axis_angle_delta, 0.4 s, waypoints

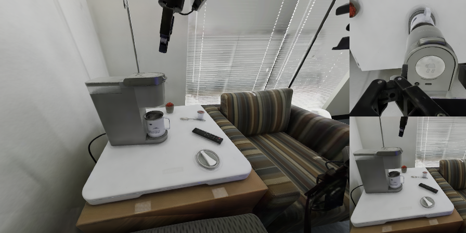R 756 140 380, 17 19 -97, -76 65 -1, 71. Camera 393 409 375, 65 -57 -50, -67 -75 -2

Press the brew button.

position: -2.5 -1.4 1.5; rotation: 0.61 0.34 0.71 0.8; gripper: 8.9
